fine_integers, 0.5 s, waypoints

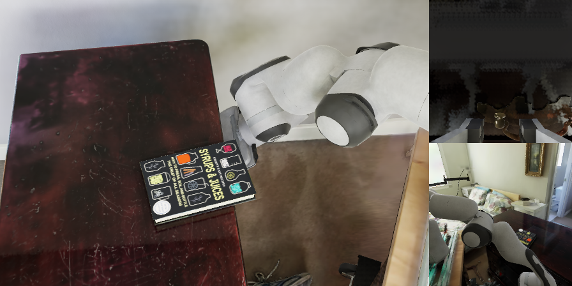R 612 -231 -232, 69 39 -61, 49 -87 0, 31. Camera 292 556 978, 22 -54 -81, -93 -38 0
61206,-23091,-23221,-25477,-6651,-12598,3053

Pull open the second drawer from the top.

61173,-23097,-23223,-25469,-6672,-12595,0
